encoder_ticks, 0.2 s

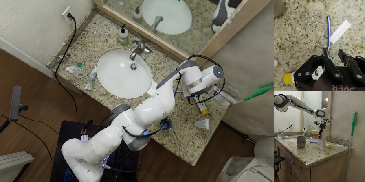R joints -45 53 -7 -57 11 97 22, 492 -524 84, -7 23 -97, 97 26 -1, 40. Camera 211 -250 1241, 19 3 -98, 14 -99 0
1540,2650,1965,1403,2168,3151,2293,40

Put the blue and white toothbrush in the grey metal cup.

1532,2675,1974,1407,2184,3144,2297,34
